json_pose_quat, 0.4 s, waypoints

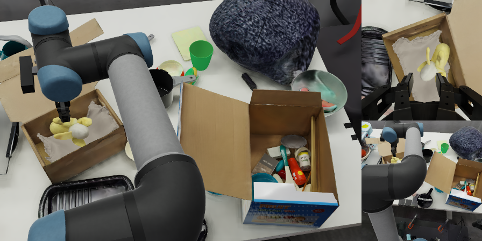R 620 290 196, -6 12 -99, 99 14 -4, 38. Camera 3 67 1052, 54 -7 -84, -12 -99 0
{"arm": {"position": [0.620, 0.290, 0.196], "rotation": [0.061, -0.655, -0.753, -0.027], "gripper": 0.038}}

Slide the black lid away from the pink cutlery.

{"arm": {"position": [0.551, 0.256, 0.159], "rotation": [-0.033, -0.488, -0.871, -0.050]}}
